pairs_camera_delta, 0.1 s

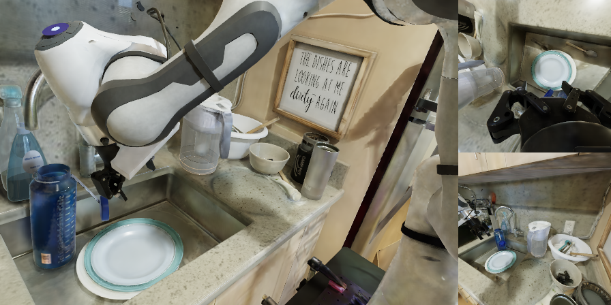R -202 69 632, 8 66 75, -50 67 -54, 88. Camera 661, 17 -90 -41

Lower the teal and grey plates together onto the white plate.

done
